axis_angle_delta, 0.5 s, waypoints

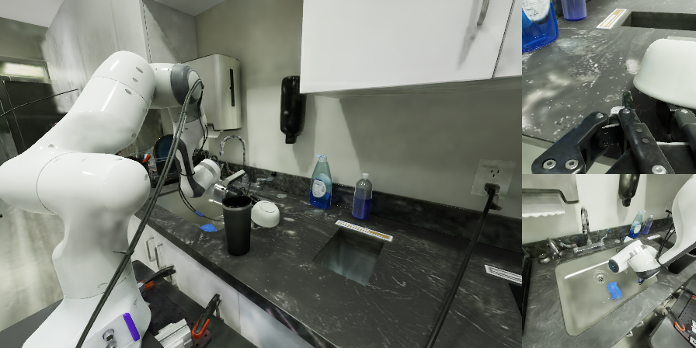R 553 -17 22, 20 -94 -27, -98 -19 -4, 29. Camera -101 -460 400, 79 54 -27, 56 -83 -1

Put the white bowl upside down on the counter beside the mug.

position: -1.3 5.4 6.8; rotation: 0.92 0.14 -0.37 9.6; gripper: 7.0
